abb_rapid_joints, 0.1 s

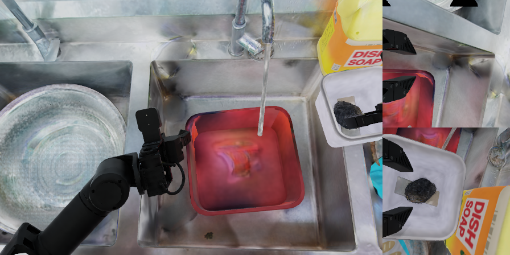R joints -52 -72 43 -103 -112 75 -32, 462 -341 330, 31 12 -94, 33 -94 -1, 72. L joints -14 37 -33 -120 95 35 77, 448 129 222, 53 0 -85, 15 -98 10, 44. Camera 145 13 1100, 35 7 -93, 2 -100 -7
T_ROB_R: MoveAbsJ [-52.3,-71.5,43.4,-103.0,-111.9,74.8,-32.3], vmax, fine, tool0;
T_ROB_R: g_MoveTo 71.5;
T_ROB_L: MoveAbsJ [-14.1,36.8,-33.4,-119.7,95.2,34.9,76.5], vmax, fine, tool0;
T_ROB_L: g_MoveTo 44.1;

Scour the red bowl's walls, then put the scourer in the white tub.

T_ROB_R: MoveAbsJ [-57.4,-75.2,42.3,-104.1,-123.8,79.0,-39.9], vmax, fine, tool0;
T_ROB_R: g_MoveTo 72.3;
T_ROB_L: g_MoveTo 44.2;
